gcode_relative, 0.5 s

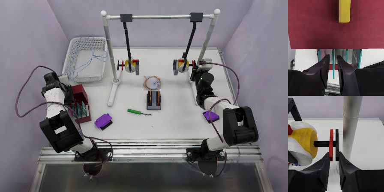R 444 -266 190, 100 0 -6, 0 -100 2, 17. L 270 447 107, 41 12 -91, 29 -96 0, 17. Camera -177 35 956, 50 0 -87, 0 -100 0

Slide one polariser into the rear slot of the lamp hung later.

T1 G91 G1 X0.0 Y0.0 Z0.0 A0.0 B0.0 C0.0 S0.0
T2 G91 G1 X3.7 Y2.2 Z-7.3 A0.7 B-0.3 C-0.9 S18.0
